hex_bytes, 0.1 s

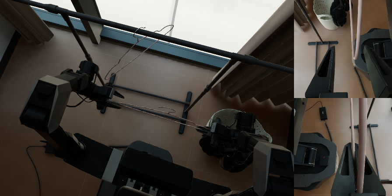R 216 891 87, -84 49 25, 29 0 96, 5. L -112 854 193, 79 56 -24, -29 0 -96, 42. Camera 1821, 0 97 24, 100 0 0

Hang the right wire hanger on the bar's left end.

800800800800800800FFF8017FC83D80E7FF7F29E5
